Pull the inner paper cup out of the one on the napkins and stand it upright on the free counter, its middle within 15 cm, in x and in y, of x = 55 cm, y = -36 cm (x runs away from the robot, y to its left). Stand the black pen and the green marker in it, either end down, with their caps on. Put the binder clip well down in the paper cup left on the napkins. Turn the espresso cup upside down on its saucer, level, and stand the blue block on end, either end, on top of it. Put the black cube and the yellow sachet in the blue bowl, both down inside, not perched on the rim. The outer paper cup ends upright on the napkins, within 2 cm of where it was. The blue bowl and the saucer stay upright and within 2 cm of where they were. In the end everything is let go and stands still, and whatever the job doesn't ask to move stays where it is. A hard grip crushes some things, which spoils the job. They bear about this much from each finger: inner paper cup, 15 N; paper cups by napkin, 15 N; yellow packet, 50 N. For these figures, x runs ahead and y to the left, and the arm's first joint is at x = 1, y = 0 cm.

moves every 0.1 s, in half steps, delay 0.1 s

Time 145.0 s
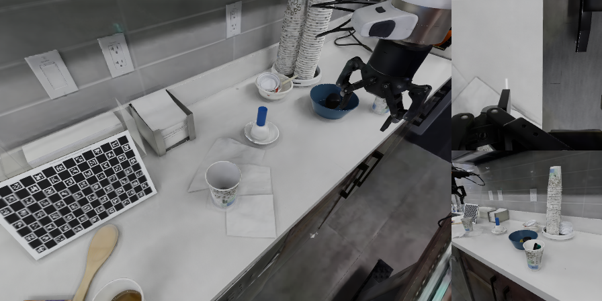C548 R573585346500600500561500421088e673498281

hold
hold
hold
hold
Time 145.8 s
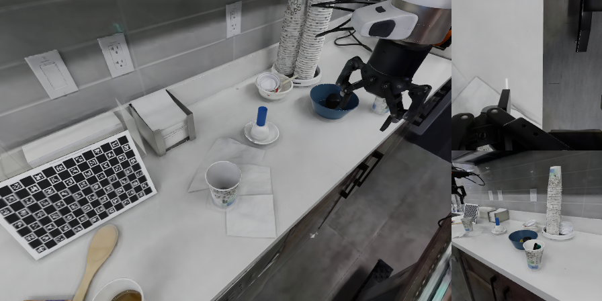C548 R573584346500600500561500421088e673498281

hold
hold
hold
hold
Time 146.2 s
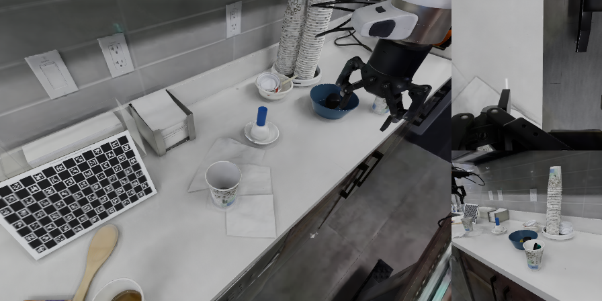C548 R573584346500600500562500421088e673498281

done
